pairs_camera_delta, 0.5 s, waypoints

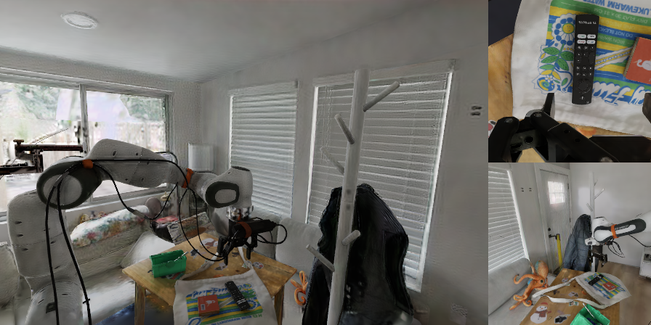R -25 361 877, -3 99 14, -88 4 -47, 89. Camera 629, 4 -99 -14

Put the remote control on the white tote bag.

position x=-1 y=+1 z=+0 rotation rx=+0.0 ry=-0.1 rz=+0.0 grip=+1
